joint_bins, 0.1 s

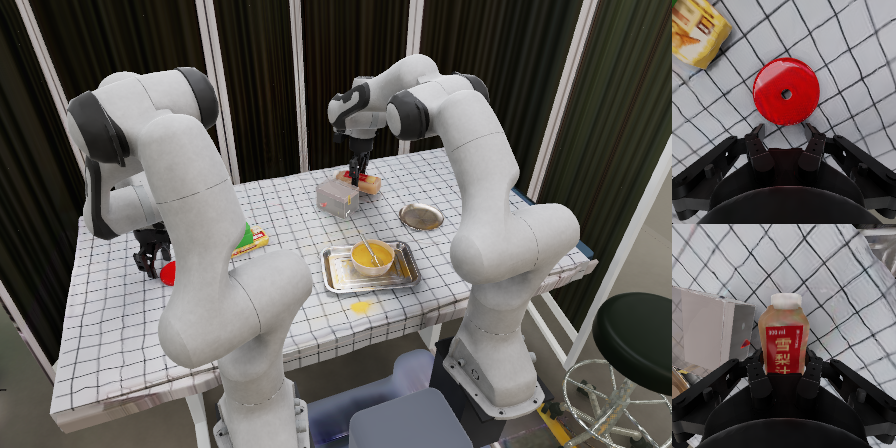R joints 7 50 -7 -77 13 119 -101, 708 -209 51, -12 9 -99, 76 -63 -15, 57. L joints 24 26 -4 -128 5 154 93, 513 430 18, -1 0 -100, -85 53 0, 63. Camera -533 262 889, 75 -24 -61, -30 -95 0

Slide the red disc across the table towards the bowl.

128 124 128 128 127 124 129 52 127 126 128 124 128 129 126 189
